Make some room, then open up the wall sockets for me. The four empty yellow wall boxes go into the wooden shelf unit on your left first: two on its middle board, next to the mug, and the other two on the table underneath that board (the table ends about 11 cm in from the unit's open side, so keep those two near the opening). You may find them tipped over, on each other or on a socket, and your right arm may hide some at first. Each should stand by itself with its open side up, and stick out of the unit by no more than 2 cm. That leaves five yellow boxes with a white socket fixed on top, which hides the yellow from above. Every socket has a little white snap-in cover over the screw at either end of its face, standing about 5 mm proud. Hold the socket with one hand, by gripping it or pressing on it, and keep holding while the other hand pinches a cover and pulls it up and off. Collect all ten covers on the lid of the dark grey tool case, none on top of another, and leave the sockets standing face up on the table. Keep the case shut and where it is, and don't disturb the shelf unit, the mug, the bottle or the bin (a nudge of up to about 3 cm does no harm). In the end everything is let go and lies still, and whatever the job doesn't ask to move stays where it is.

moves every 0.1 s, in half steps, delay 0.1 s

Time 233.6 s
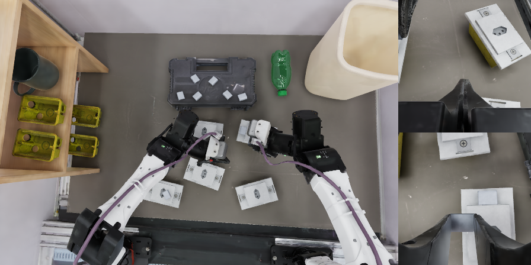C583 R528687267423560521529502596026 L513685248592529472478477405000

R478482604512536500490 L500454478502510488500
R479480608514538502490 L500454480502510490500
R472476621514542502490 L499458482502508490500
R478478602514536502490 L500468486501506494500
R480478602514538502490 L500486490
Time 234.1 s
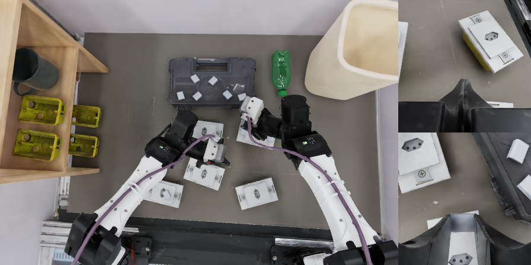C583 R522688283428560535545503589026 L513679246592525468473480406000

R479474606514542502490 L501500494
R474470621516544503490 L500508498
R479472604516538503490 L500508500
R480472602516538503490 L502508502
R483472605514542502490 L502508502
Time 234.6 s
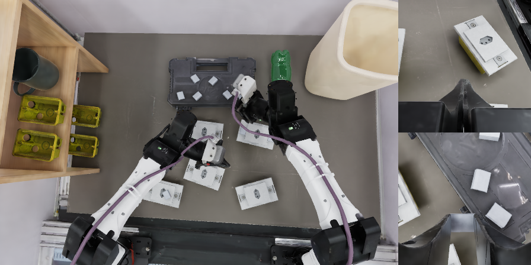C583 R518688296434560545558503581026 L513678246591524468472480406000

R479468620515546505490 L502508502
R483472598515538505490 L499508504
R487486587511538504490 L499508504
R490494581511538504490 L501506504
R489492585514538502490 L502506502
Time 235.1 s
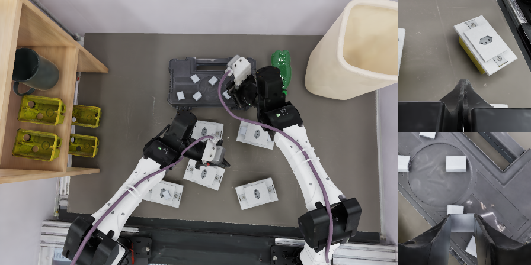C583 R514689310442559556571503570026 L513678246591524468472480406000

R489494575512534502490 L502506502
R491490563514530502490 L499506504
R497488550513526504490 L499506504
R501490539512524502490 L502506502
R502490535514520502490 L502506502
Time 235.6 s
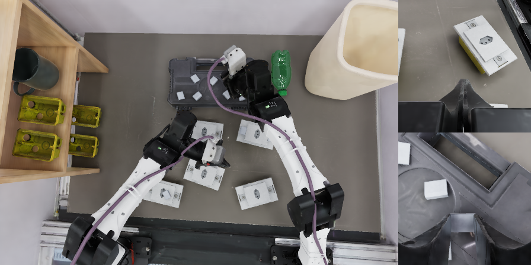C583 R511693318449560562579503561026 L513678246591524468472480406000

R500490535516518503490 L502506502
R498488534517516505490 L499506504
R498488536517516505490 L500506502
R498494532515516505490
R499498528514514502490
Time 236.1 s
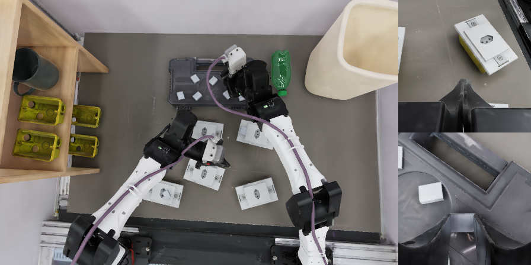C583 R511695319451559564581503558026 L513679246591524468472479406000

R499494526514514502490
R498490524514512502514
R498492522514512502510
R500492522512512502509
R500492520512510502500
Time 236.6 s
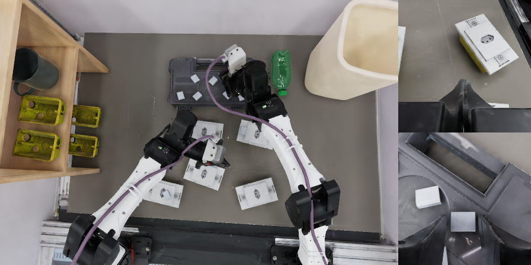C583 R511696320453558566583503556036 L513679246591525468473479406000

R499488518510506502500
R500486514510504502500
R501490508506502501500
R499494504
R498496500
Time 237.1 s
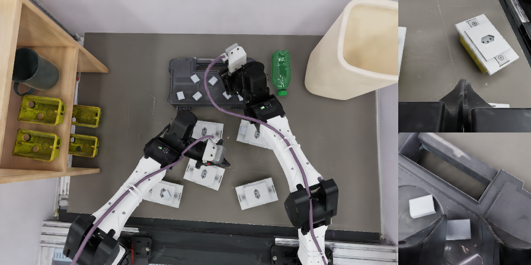C583 R511695323455555571585501553036 L513679246591525468473480406000

R498496498
R498496498
R498496498
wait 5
R500472498
R502448498500496500500
R516434477502486500515
R529418461504476501515
R538420446504472503511
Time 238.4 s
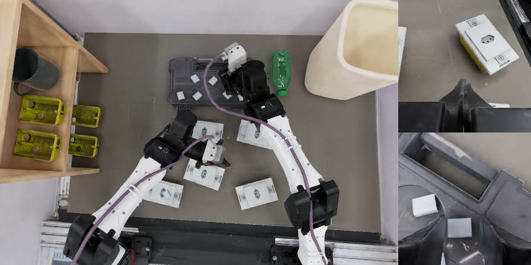C583 R511693321454556569584501555044 L513679246592525468473480406000

R550426434506468503500
R559440429509466504500
R558462423508464503500
R552470426509462504500
R547468429513460506500
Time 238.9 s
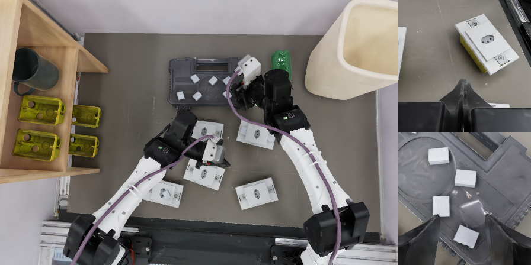C583 R521689308444558559574504567050 L513679246592525468473480406000

R545466429515460507500
R546464427517460507500 L521502520
R546462427517460507500 L543502542
R546466427515460509500 L560502561
R546470425513460508500 L571496569
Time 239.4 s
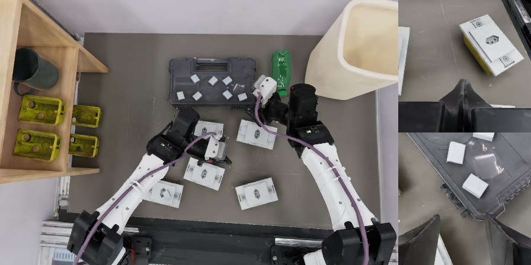C583 R532689293432556548559503581050 L517681251591524468472479406000

R545480417509460508500 L569492567
R545488408505458507500 L569490567
R530488424503466507500 L548492547
R530492422503466507500 L545498543
R529496418503466507500 L542500538493498505500
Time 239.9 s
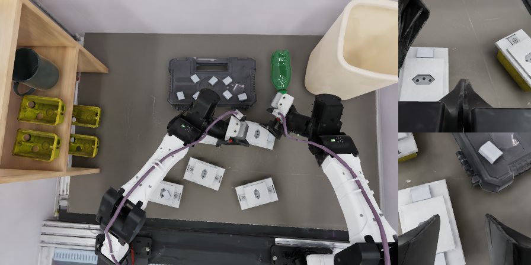C583 R541688284425554538546500589050 L528681262592524468472482406000

R531500414501466508500 L547496543
R527496426501472508500 L537500531
R515502440500476510500 L529508519493498505500
R503508450498480510500 L522512512495498505500
R499510457498482510500 L522510512
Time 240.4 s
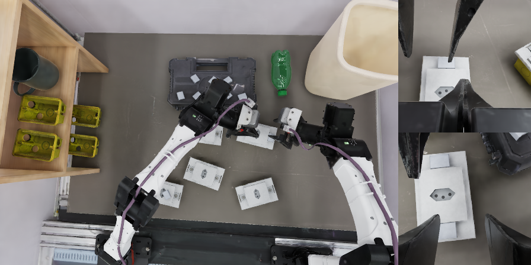C583 R547691275421554529533499594050 L536683269592524468472482406000

R500510464498486510500 L521510510
R502514466496488509500 L519508509
R502520468492490511500 L515506507
R501520470492490511500 L515504507
R501524470490492510500 L515502509
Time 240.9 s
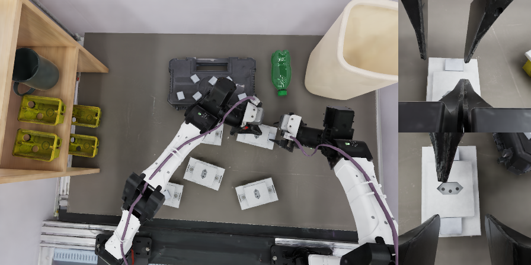C583 R547693273419553525527495596050 L539686271592524468472481406000

R499524469490492510500 L515502507
R499518471490494512500 L509498504
R497514473488496512500 L506498501
R496510475488496512500 L504494499
R496510475488498512500 L504492501
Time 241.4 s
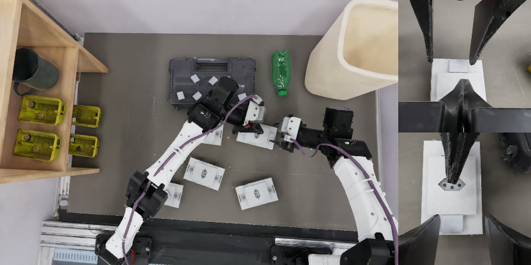C583 R548694272419553524525494597050 L540688272592524468472481406000

R496510475488498512500 L504492501
R496508475488498512500 L504492501
R498508479490498510500 L504494501
R497504485493498507500
R497502491495498503500
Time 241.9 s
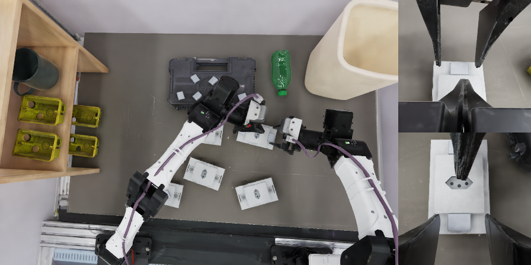C583 R548696270417551521525499597050 L541686272592525468473481406000

R497500495
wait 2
R501498504
R501498504
R501498504
R501498504
R501498504
R501498504
R501498504
R501498504
R501498504
R501498504
R501498504
R501498504
R501498504
hold
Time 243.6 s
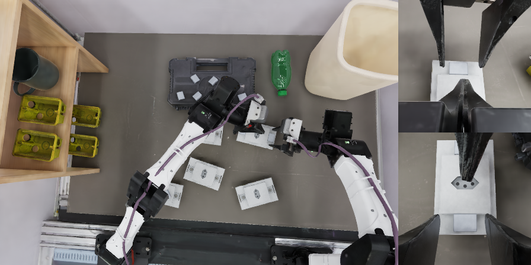C583 R547696269416550520524502597050 L541687272591525468473480406000

hold
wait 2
R502504500 L508502503492498501500
R504506501 L517506507483496503500
R504512501 L521518508477494506500
R504518501 L518534501470492509500
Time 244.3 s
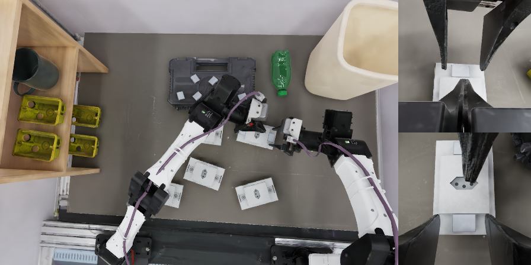C583 R548696269416550520524501597050 L542686274592524469474478406000

R504522501 L514546490470494509500
R504526503 L514544488476496508500
R504530503 L512542490485498503500
R502532498 L510548490489498504500
R503534496 L508548491491500505500
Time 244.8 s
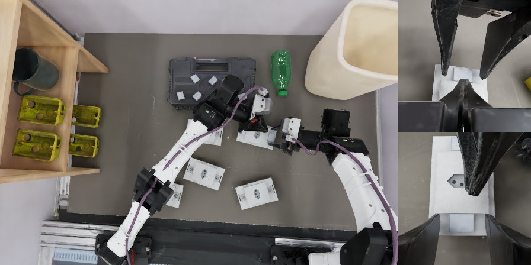C583 R548699270416550520523501597050 L545690274592523469478467408000

R503536492 L505542493493500503500
R503530492 L505534495
R502526490 L505524495
R507530483494504497500 L496548489490498510500
R512536478489504492500 L489580484482494521500
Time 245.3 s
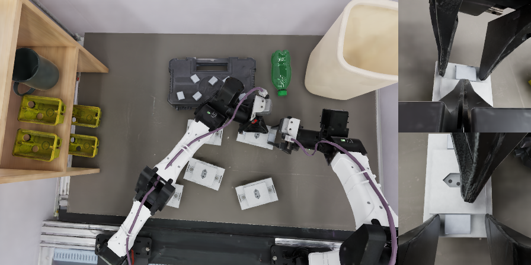C583 R547700271416550520523500597050 L545693274592523469478465409000

R512536478489504492500 L483606483479492529500
R512536478488504490500 L479626480474490532500
R512536478487504492460 L483606481479492527500
R512536478487504492460 L483598481479494525500
R512534480490504490461 L483598481479494525500
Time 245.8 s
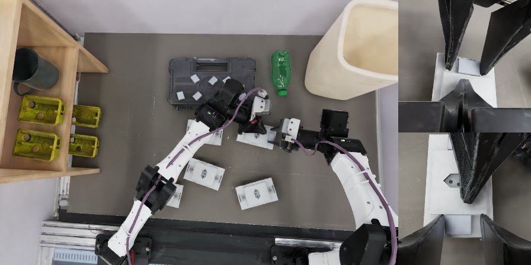C583 R547700270415549520523500597033 L545697274592525470480462410000

R513534482492504490475 L483598481479494525500
R513534482492504490475 L483598481479494525500
R513534482492504490475 L483598481479494525500
R511534482492504490490 L483594483481494525500
R511532482492504490490 L485594481482494523500
R511534482492504490490 L485594481482494523500
R511534482491504492490 L485594483482494523500
R511532482491504492490 L483594483481494525500
R511532482492504490490 L483594483481494525500
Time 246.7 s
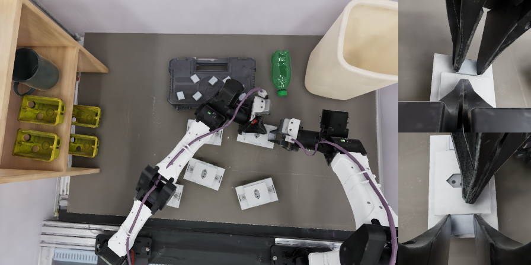C583 R547700270415549520523501597026 L545697274592525470480462410000

R506512487495502495490 L483594483481494525500
R503494492500502498490 L485594483481494525500
R501488494500502500490 L485594483481494525500
R501478496504500501490 L483594483481494525500
R498468500506500503490 L483594483481494525500
R498464500508500503490 L485594483481494525500
R496458501509500506490 L483594483481494525500
R493452503509498506490 L483594483481494525500
R493446505511498508490 L485594481482494523500
R491442506513498508490 L485594481482494523500
R491436506514498511490 L483594483481494525500
R490432508514498511490 L483594483481494525500
R490434508514498511490 L483594483481494525500
R490434508514498511490 L483594483481494525500
R490434508514498511490 L483594483481494525500
R490434508514498511490 L483594483481494525500
R490434508514498511490 L483594483481494525500
R490434508514498511490 L483594483481494525500
R490440508514498511490 L483594483481494525500
R493468505507498507490 L483594483481494525500
R499514496493500503490 L483594483481494525500
R503540494488502498490 L483594483481494525500
